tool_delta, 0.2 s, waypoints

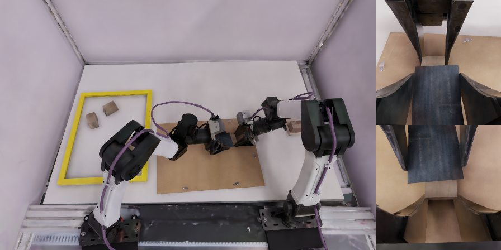R 175 835 422, -88 47 -11, -13 0 99, 38. L 129 804 409, 97 22 15, 15 2 -99, 65. Camera 856, -2 86 51, 100 3 0

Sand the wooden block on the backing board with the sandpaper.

R501498502501499501462 L476497485499494495460
